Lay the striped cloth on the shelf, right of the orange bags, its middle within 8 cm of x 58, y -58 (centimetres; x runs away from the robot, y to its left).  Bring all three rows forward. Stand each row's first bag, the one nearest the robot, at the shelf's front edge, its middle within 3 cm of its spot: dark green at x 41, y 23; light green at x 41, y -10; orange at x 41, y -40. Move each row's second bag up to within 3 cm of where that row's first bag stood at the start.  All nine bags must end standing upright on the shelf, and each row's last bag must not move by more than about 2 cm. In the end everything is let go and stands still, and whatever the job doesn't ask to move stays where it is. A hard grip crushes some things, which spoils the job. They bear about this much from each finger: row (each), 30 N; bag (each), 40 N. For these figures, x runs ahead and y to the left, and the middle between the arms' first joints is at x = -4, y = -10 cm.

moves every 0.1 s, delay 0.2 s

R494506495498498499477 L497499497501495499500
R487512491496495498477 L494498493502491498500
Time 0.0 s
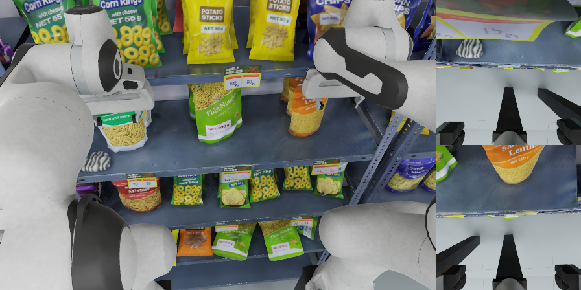C548 R577638413501600499600499508078e587579295 L433640399499600498599501514078e449579281

R472526478490489496460 L486495485506479496500
R459540467485483493470 L479493477509469494500
R450551458481476490468 L475494470511461492500
R447556454479471488490 L474498466512458492500
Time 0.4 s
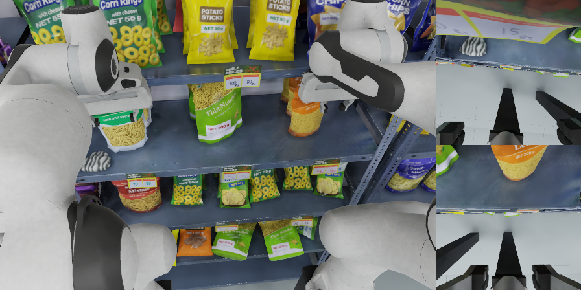C548 R573641411503600496599497513028e588579295 L431639399500600500597500525078e450580280

R449555457480467485506 L476504468513456492500
R453551461481464484505 L478510472512455493500
R456545473484461483505 L479517478511454493500
R460539483486459482505 L478521483509453494500
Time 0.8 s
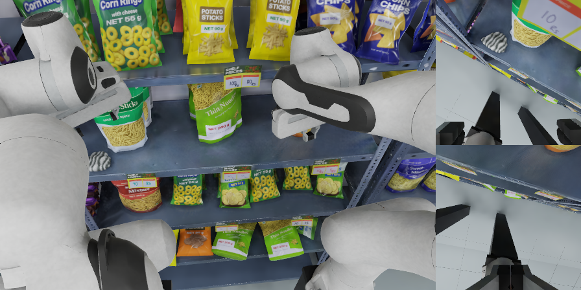C548 R558656397520596482591489541001e589577299 L422636391504599511578490562078e457586271

R458533498490457483505 L476527487508453494500
R453530511493456484505 L473531489506453495500
R443527526496455487505 L470536490505453495500
R436526535497455488505 L467539490504453495500
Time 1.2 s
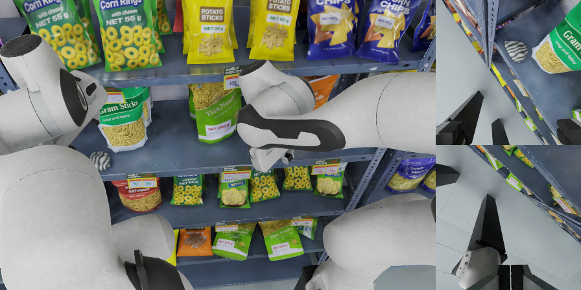C548 R545667391543589485564481574001e586574309 L414641387501598522541480589078e468591268

R428527542498457489505 L464544488502453494500
R423528546499458490505 L462548487501452494500
R420529548500460491505 L460553485499452493500
R418530549501461491505 L459558484498453492500
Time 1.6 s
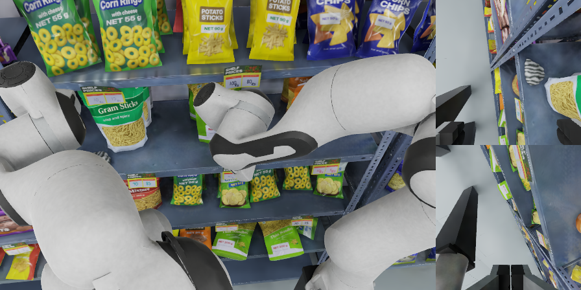C548 R527672399555583510522474594001e577571324 L404651383493597525495475597078e477591274

R417530548502462491505 L459563480497453492500
R415529547503463491505 L460568477496453491500
R414529545504464491505 L464572472495453490500
R413528544505465491505 L467575467494454489500
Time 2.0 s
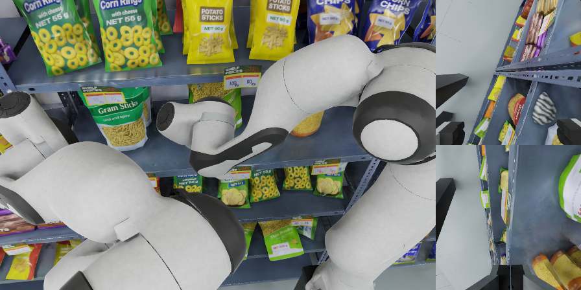C548 R504679412553576537481468593001e565574345 L393666377487597521449476583078e480586286

R412526542506464489505 L474579463494454488500
R411525540507464488505 L480581460494454487500
R411524536509464486505 L489582458494454486500
R410523533511464485505 L496582457495454485500
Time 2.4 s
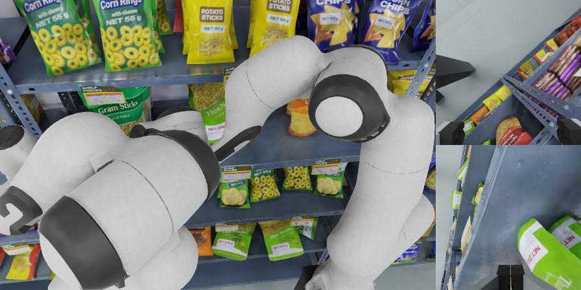C548 R478685423540569561445464576001e552583361 L383686367488599511415484551078e472577304

R410522527512463483505 L504578460497456484500e416490570
R410521522513463482505 L510575461499457484500
R410520515514463480505 L513563470502461485500
R411519509515463480505 L514554477505463486500
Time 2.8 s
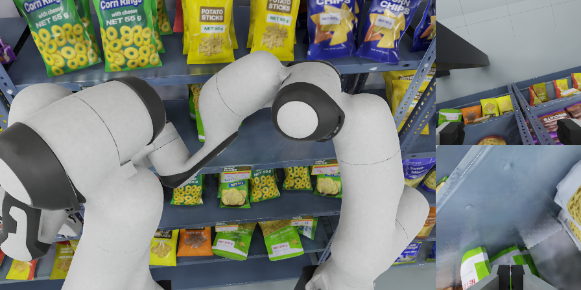C548 R452690431520555581417466544001e539595368 L382707354498600505400498508078e453571323

R413519501516464479505 L511542485507467488500
R415519495516464478505 L506533491508471490500
R423517497515468480505 L498524495510473493500
R430516501514472482505 L492518496512472494500
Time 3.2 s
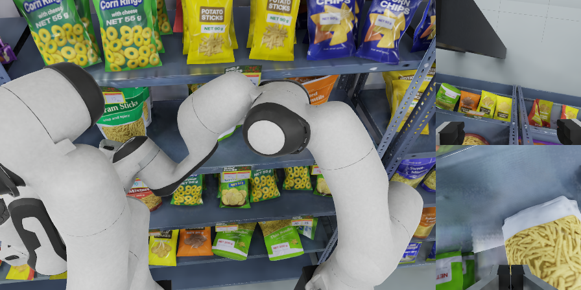C548 R427694431495539592402479503001e527607369 L386721346507599512405511470078e432572328

R447512516510481487505 L483512491515469496500
R459509529507488491505 L475508486518465498500
R471506537504496495505 L467503479519464501500
R476504539503500497505 L462499474519464503500
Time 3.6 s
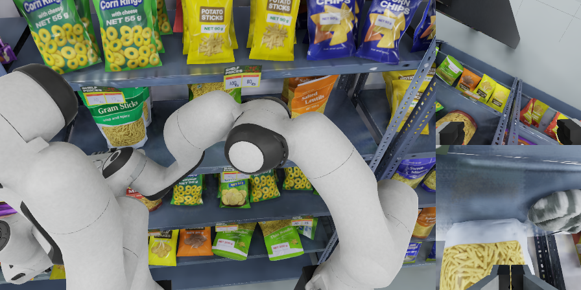C548 R409698429476530592403496476001e519618368 L385725345506596526419520445078e422574328

R479504536502504498505 L466498476516470503500
R481506532501506498505 L473498480513476503500
R485508530500508499505 L483500489508486502500
R488510530499511499505 L492501496505493501500
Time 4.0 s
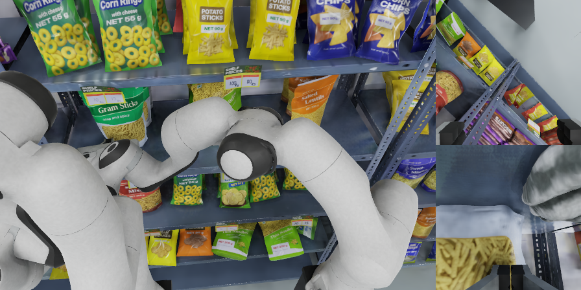C548 R403697440476527593403499476001e516627370 L376724337491591541442529424078e419574323

R492511528499511499505 L497502501503497501500
R495513526498511498505 L499503502502498501500
R501514515498509498505 L499503501
R506514505498508498505 L499503501
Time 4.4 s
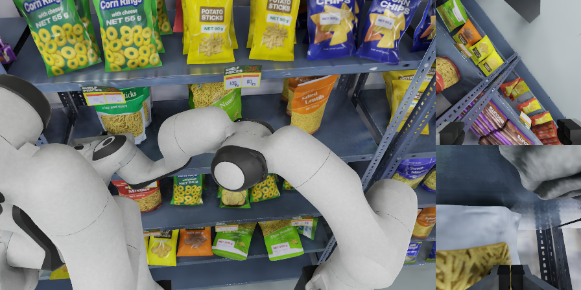C548 R399696447482526595402499482001e514637370 L373723335486589544448531421078e419574321

R513514489498506498505 L499503501
R519514476497505498505 L499503500
R522513471497504498505 L499503499
R524509471497504499505 L500503499
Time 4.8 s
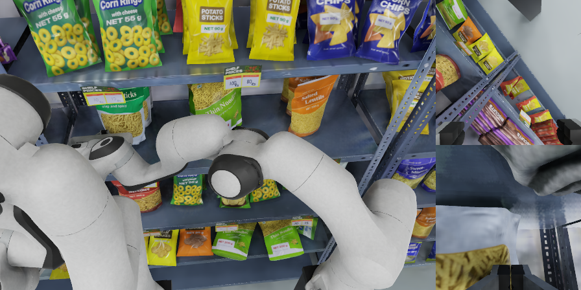C548 R398697448486526596401499486001e512641369 L373723335485588545448531420078e419574321

R522503479498503499505 L500503499
R518499488498503499505
R514498493498503499505
R513499497498503499505
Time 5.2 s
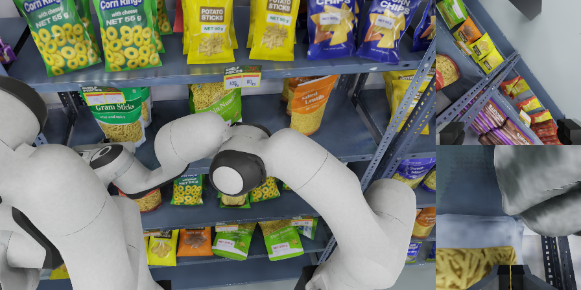C548 R401700441488527596401499487001e513636368 L373724335485588545448532421078e418575321

R512501498498503499505
R511502498499502499505
R509502498499502499505
R506501498499501500505
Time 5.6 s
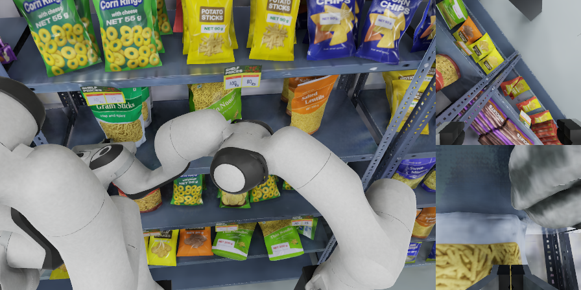C548 R402699440489527596401500489001e513634368 L373725335485588545448532421078e417575320

R503500498499501500505
R501499499500500500505
R499499499500500500505
R499500500500500500505
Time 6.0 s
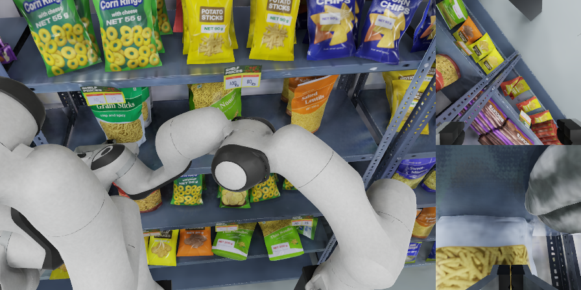C548 R405699440490528595401500490001e514632368 L373725335485588545448532421078e417575320

R499501500500500500505
R499501500500500500505
R499501500500500500505
R499501500500500500505
R499501500500500500505
R499501500500500500505
R499501500500500500505
R499501500500500500505
R499501500500500500505
R499501500500500500505
R499501500500500500505
R499501500500500500505
R499501500500500500505
R501498492497501502540
R503494484493502504540
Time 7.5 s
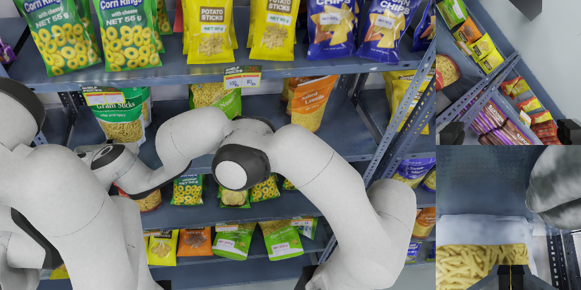C548 R405699440490528595401500490001e514631368 L373725335485588545448532421078e417575320

R505488468486504512540
R508480454481506519539
R509476450479508527527
R510475452479509531509
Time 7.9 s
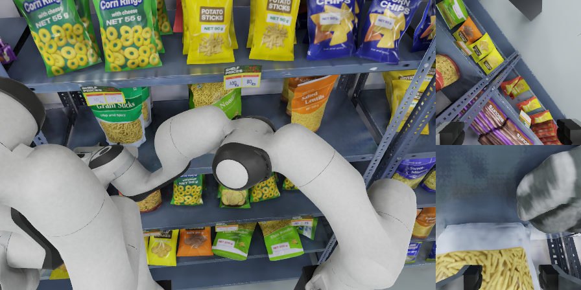C548 R405700435492536593400493494059e514629368 L373724335485588545448532421078e417575320

R510482462481511535500
R509489470482512536500
R508497479483514536500
R506501483483516536500
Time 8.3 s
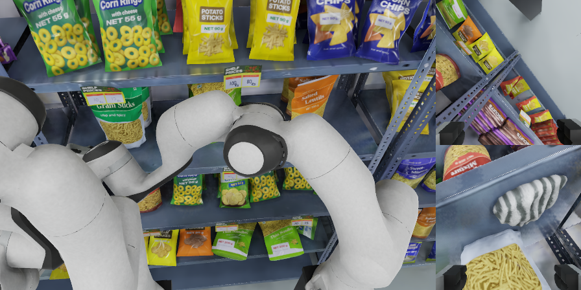C548 R405693421489552585408462511077e519618367 L372724335485588545448532421078e417575321

R504502487483517536500
R502502489483518536500
R501501491483519536500
R501500493483520535500
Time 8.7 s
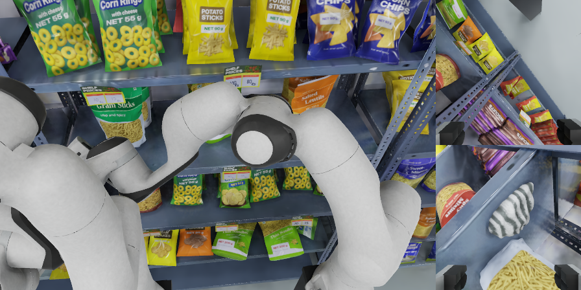C548 R406694416482560578432435535077e522614369 L373724335485588545448532421078e417575321

R500499494483521534500
R500499496482521534500
R499499497482522534500
R499499499482522533500
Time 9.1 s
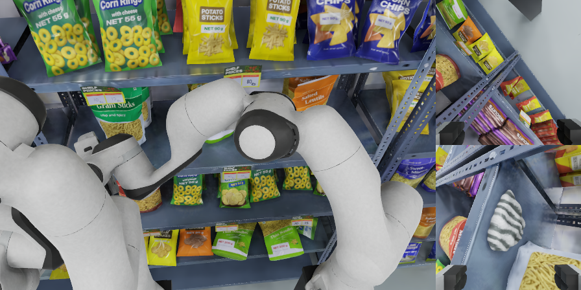C548 R405696414476566571470425559077e524613371 L373724335485588545448532421078e418575321

R499499500481523532500
R499499501481523532500
R498499502481523532500
R497500503480523532500
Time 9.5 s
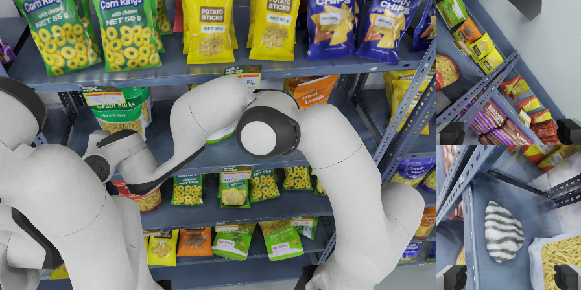C548 R404697415470569565512435575077e525613373 L373724335485588545448532421078e418575321

R497500504480523531500
R496500505479523531500
R495501506479523529500
R495501506480522528500
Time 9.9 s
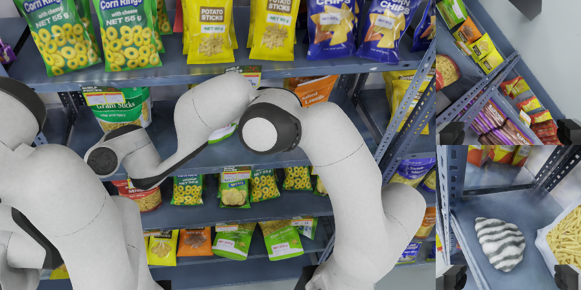C548 R403697416464571560550460577077e527613375 L373724335485588545448532421078e418575321

R495501505484517523500
R494500504487512518500
R494500503492506511500
R494500503496502507500
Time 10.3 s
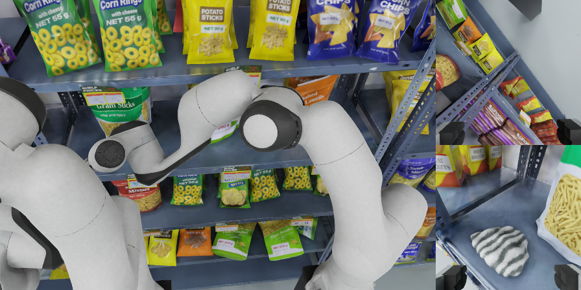C548 R403697417459572556574490567077e528614377 L373724335485588545448532421078e418575321

R495500502498500504500
R495500502498498503500
R495500502499498502500
R495500502499498502500
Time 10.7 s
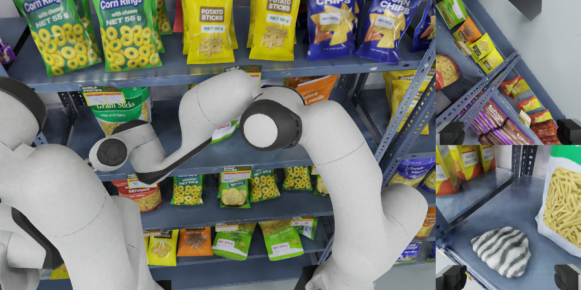C548 R403697417458572555577497563077e528614378 L373724335485588545448532421078e418575321

R495500503
R496500502
R497500502
hold
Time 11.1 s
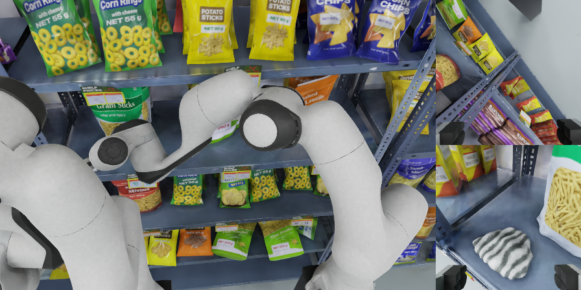C548 R402697417456572554577499564077e528614378 L373724335485588545448532421078e418575321

hold
hold
hold
hold
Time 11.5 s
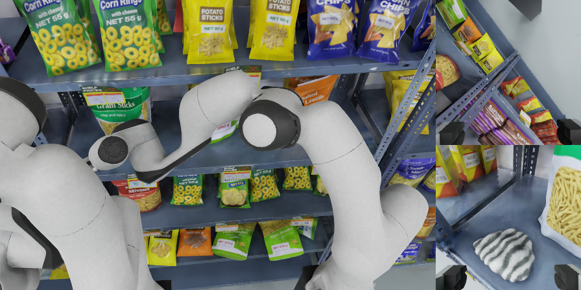C548 R402697418456572553577500564077e528615379 L373724335485588545448532421078e418575321

hold
hold
R497502504
R494505508501499501500
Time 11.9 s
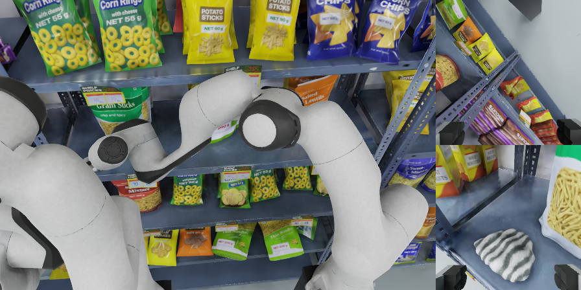C548 R401697418455572553576500565077e528615379 L373724335485588545448531421078e418575321

R486511517502498501500
R479517524502497502500
R476524526502497502500
R475530526502497502500
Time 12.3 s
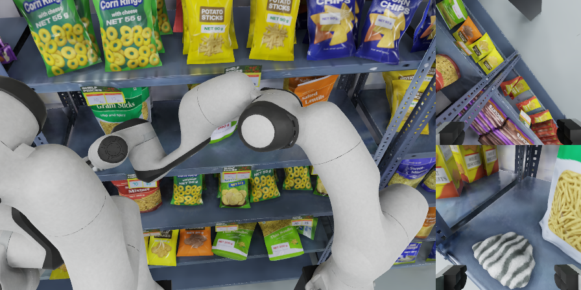C548 R400698420455571553576499565077e527618380 L373724335485588545448531421078e418575321

R478532518502498502500
R481531511
R485525503
R487519500
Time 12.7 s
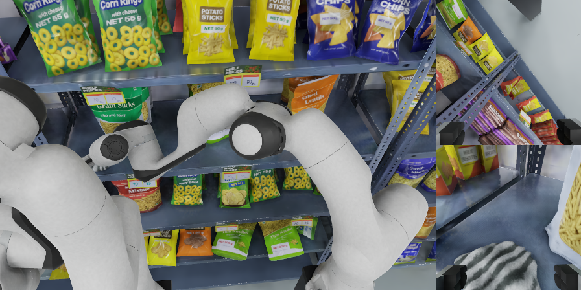C548 R396706428453571552574500567077e524629382 L373724335485588545448531421078e418575321

R490516498
R494520497
R496522497
R497522497
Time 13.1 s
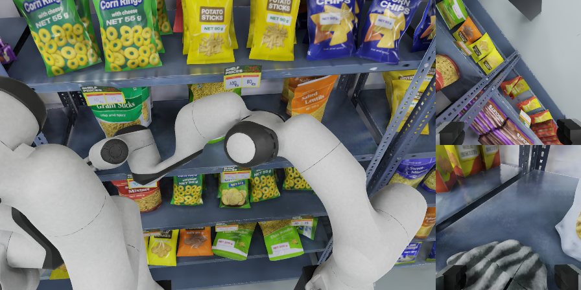C548 R393710429451570552573501568077e522635382 L373724335485588545448531421078e418575321

R498520498
R499519498
R499518497
R500518497
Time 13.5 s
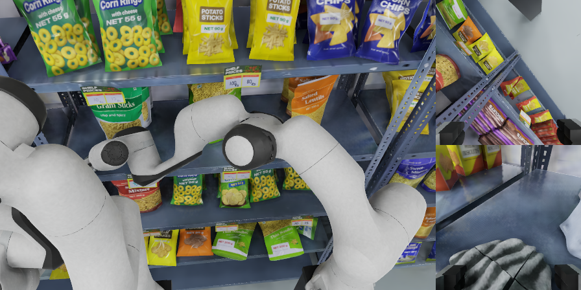C548 R392711428450569552573501569077e521637382 L373724335485588545448531421078e418575321

R500518497
R500518497
R500518497
R500518497
R500518497
R500518497
R500521497
R500521497
R500521497
R500521497
R500533497
R500536497
R501538497
R501540496500502498500
R502541496500502497494
R503543496500502497494
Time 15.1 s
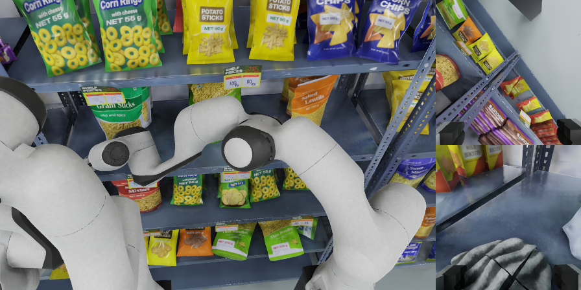C548 R391711429448568552572502569077e521638381 L373724335485588545448532420078e418575321

R504543496500503496487
R507543496500503495487e492521494
R507542496500503495487
R508541497500503495487
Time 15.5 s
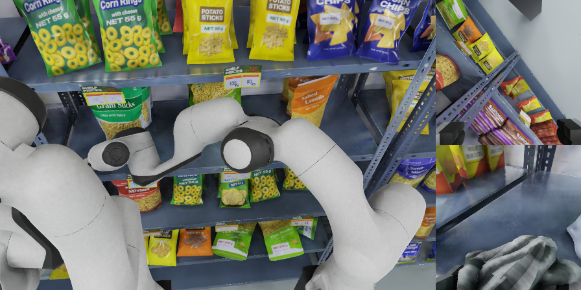C548 R390712429447567551572503570063e520639381 L373724335485588545448532420078e418575321

R509541498500503495487
R512542500500504494487
R513542502500504494487
R513542502500504494487
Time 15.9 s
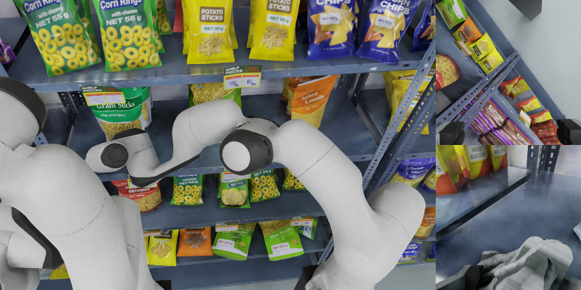C548 R389712427446567551571503570047e520640381 L373724335485588545448532421078e418575321

R515542504500504494487
R515542503500504494494
R515542503500504494494
R515542503500504494494
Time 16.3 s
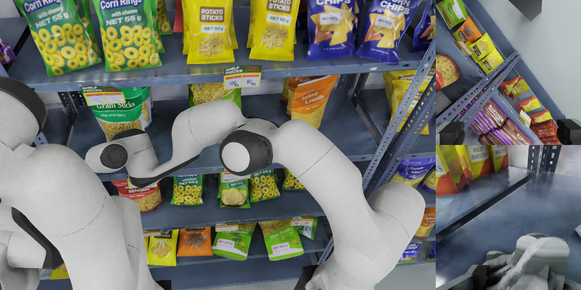C548 R389712427446567551571503570036e519640380 L373724335485588545448532421078e418575321

R515544503500504494504
R515546503500504494500
R515548503500504494500
R500500500500500500500
hold
R501500500
R501502499
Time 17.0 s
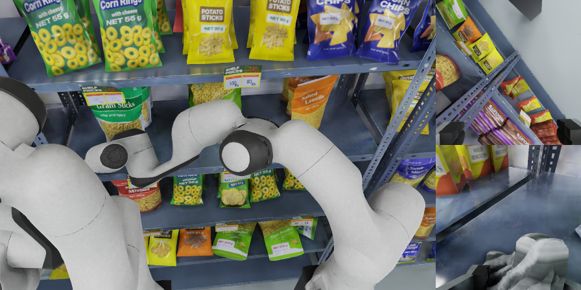C548 R388711427446567551571503570036e519640380 L373724335485588545448532420078e418575321

R502504498500500499504
R502504498
R502504498
R502504498
